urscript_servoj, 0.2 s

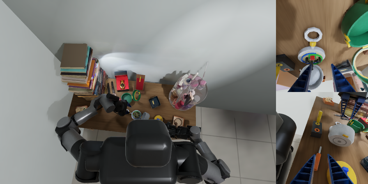R joints 20 -51 17 -96 -122 56 132, 172 -156 63, 19 88 -43, 95 -6 31, 25. L joints -36 50 -49 -107 71 60 -38, 312 64 82, 2 -48 -88, 98 -16 11, 39. Camera 70 10 1239, 32 -1 -95, 1 -100 1
servoj([0.3414, -0.8862, 0.2891, -1.6715, -2.1333, 0.9846, 2.3098]) # right
rq_move(191) # right
servoj([-0.6295, 0.8777, -0.8553, -1.8713, 1.2321, 1.0540, -0.6618]) # left
rq_move(156) # left

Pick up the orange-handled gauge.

servoj([0.2972, -0.7919, 0.3099, -1.4124, -2.2501, 1.0810, 2.3484]) # right
rq_move(190) # right
rq_move(155) # left
